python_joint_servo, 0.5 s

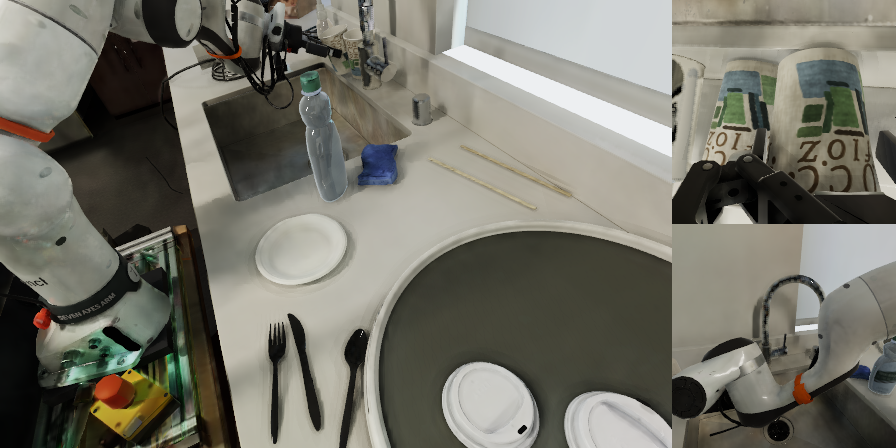R joints 38 58 21 -68 -96 115 110, 667 540 63, 87 -22 -44, 21 98 -8, 80. Camera 286 -498 442, 17 70 -69, 91 -39 -16
arm.servo_j([0.655, 1.006, 0.374, -1.182, -1.677, 2.006, 1.912])
arm.gripper.move(0.080)

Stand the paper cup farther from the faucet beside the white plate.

arm.servo_j([0.656, 0.933, 0.394, -1.217, -1.641, 1.976, 1.875])
